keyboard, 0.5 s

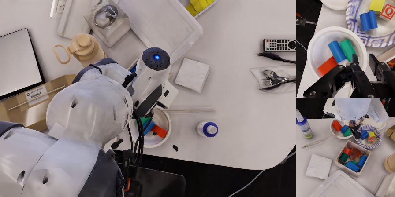R -23 1065 58, -13 95 -29, -21 26 94, 25. Camera 1177, 0 100 8, 100 0 0

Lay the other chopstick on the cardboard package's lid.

> d58 f2 k3 e2 j2 x1
